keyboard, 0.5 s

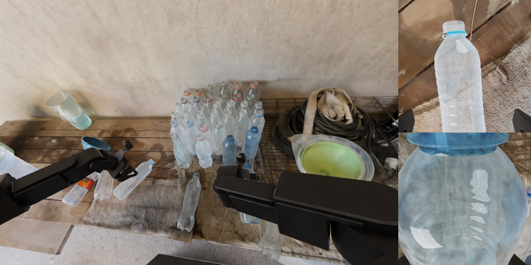R 104 603 194, 40 92 2, 90 -38 -20, 55. L -375 587 307, 25 94 25, 72 0 -69, 81. Camera 704, -10 78 62, 99 13 0

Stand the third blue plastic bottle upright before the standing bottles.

R> a5 r11 w2 i3 q1 j1 x8 L> z2
